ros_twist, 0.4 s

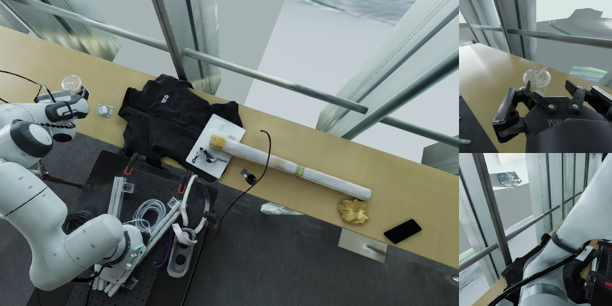R 544 587 155, 75 54 -38, 59 -81 0, 88. Camera 229 -366 1270, 25 9 -96, 36 -93 0

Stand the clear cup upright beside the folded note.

twist: {linear: {x: 0.000, y: -0.001, z: 0.000}, angular: {x: 0.00, y: 0.00, z: 0.00}}
gripper: {position: 0.088}
